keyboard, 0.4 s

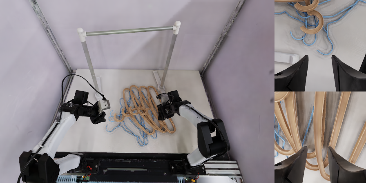R 175 894 412, -43 86 27, 83 26 49, 37. L -186 789 366, 68 69 24, 33 1 -95, 42. Camera 958, 1 82 57, 100 -1 0

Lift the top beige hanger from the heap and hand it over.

R> f1 L> a1 r3 s11 e7 j2
